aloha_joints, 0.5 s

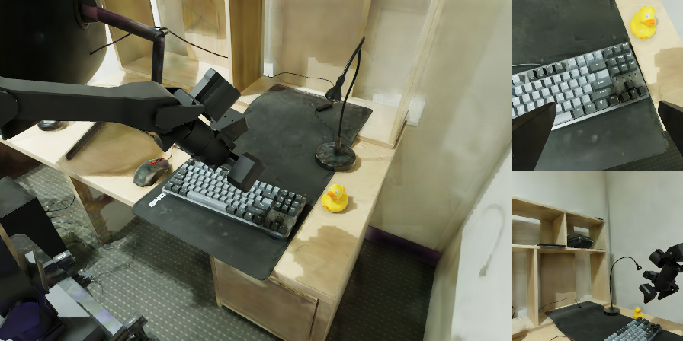R joints -19 94 73 -33 -5 -9, 408 -125 186, 57 -11 -81, -16 -99 2, 85. Camera 8 -461 622, 62 45 -64, 58 -81 0
[-0.331, 1.643, 1.270, -0.582, -0.085, -0.151, 0.99]

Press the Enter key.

[-0.331, 1.602, 1.229, -0.556, -0.085, -0.137, 1.00]
